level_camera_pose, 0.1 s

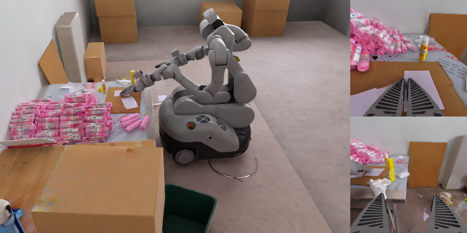R -135 1019 2102, -92 38 -12, -13 0 99, 119. L -362 1062 1829, -87 49 -2, -3 -1 100, 8. Base. Camera 1084, 0 56 83, 100 0 0
R466755775408538488487500599119 L410766707413549498497499600008 B500500500

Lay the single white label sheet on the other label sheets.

L410766707413549498497499600000
